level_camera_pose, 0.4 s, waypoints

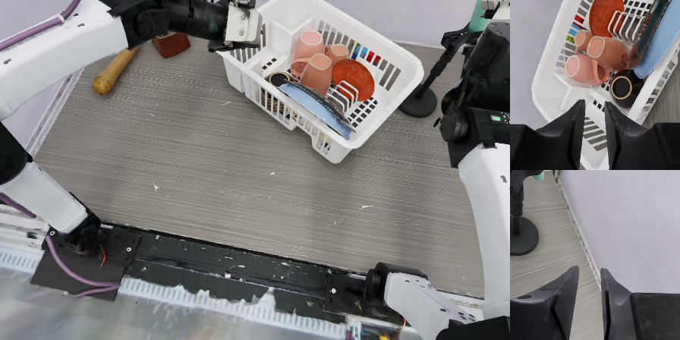R 414 426 373, 69 27 68, 71 -44 -55, 24. L 7 443 491, 89 42 16, -15 62 -77, 21. Camera 715, 1 90 44, 100 -1 0
R604607343569527568571456445024 L502611373589542516485562423021

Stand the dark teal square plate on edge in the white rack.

R604606343569526568571457445023 L483607384578543545516556418020
